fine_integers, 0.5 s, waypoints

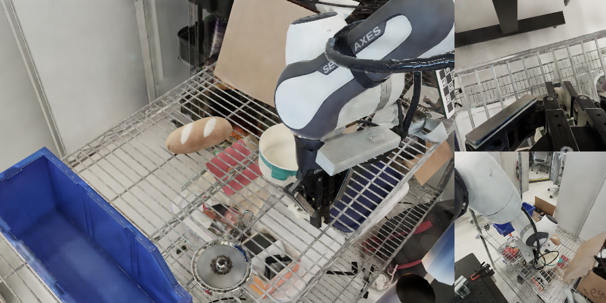R 541 35 30, -33 16 -93, 18 98 10, 15. Camera 293 483 718, 50 -46 -73, -68 -74 0
54061,3459,2998,-2247,-27781,-1866,1544

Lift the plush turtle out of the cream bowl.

55588,3722,2077,-1718,-28065,-2000,3963
